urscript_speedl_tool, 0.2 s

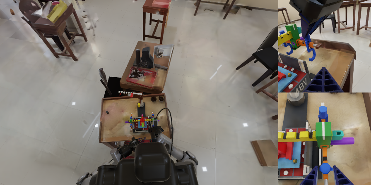R 117 1185 328, -4 73 68, 100 1 5, 25. L 30 1201 221, 84 9 54, 53 10 -84, 0. Camera 1338, -2 87 50, 100 2 0

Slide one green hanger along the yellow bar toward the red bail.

speedl(in_tool([0.003, -0.001, -0.069, 0.00, 0.00, -0.01]), a=5) # right
rq_move(193) # right
speedl(in_tool([0.000, 0.000, 0.000, 0.00, 0.00, 0.00]), a=5) # left
rq_move(255) # left
